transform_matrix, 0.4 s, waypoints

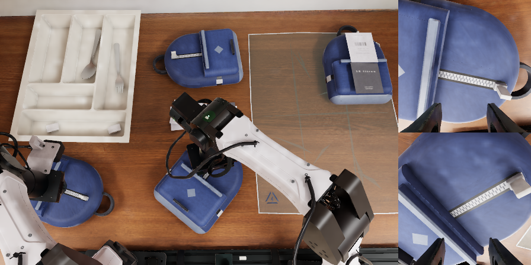R 240 49 122, -11 2 -99, 32 -95 -6, 37. L 170 411 133, 12 -1 -99, -6 -100 0, 37. Camera 59 55 896, 32 3 -95, 5 -100 -2
right matrix: 0.941 0.320 -0.108 0.240 0.324 -0.946 0.022 0.049 -0.095 -0.056 -0.994 0.122; gripper: 0.037
left matrix: 0.991 -0.055 0.119 0.170 -0.055 -0.998 -0.010 0.411 0.119 0.003 -0.993 0.133; gripper: 0.037

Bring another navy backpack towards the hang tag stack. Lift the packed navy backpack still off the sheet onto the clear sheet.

right matrix: 0.818 0.574 -0.039 0.229 0.575 -0.818 0.016 0.058 -0.023 -0.035 -0.999 0.136; gripper: 0.038
left matrix: 0.952 -0.262 0.159 0.184 -0.260 -0.965 -0.032 0.452 0.162 -0.011 -0.987 0.145; gripper: 0.038
